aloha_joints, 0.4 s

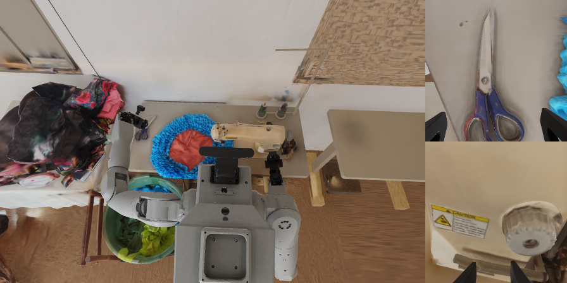R joints 30 -12 -7 118 1 -16 2, 455 -333 118, 95 -6 -31, 2 -97 26, 28. L joints 17 47 -9 -73 3 48 51, 659 517 118, 43 -20 -88, -44 -90 -1, 76. Camera -185 41 1474, 47 0 -88, 2 -100 1
[0.302, 0.815, -0.154, -1.277, 0.050, 0.838, 0.895, 0.85, 0.530, -0.215, -0.128, 2.055, 0.023, -0.278, 0.036, 0.31]

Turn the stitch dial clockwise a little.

[0.302, 0.815, -0.154, -1.277, 0.050, 0.838, 0.895, 0.86, 0.587, -0.339, -0.105, 1.988, 0.323, 0.022, -0.111, 0.72]
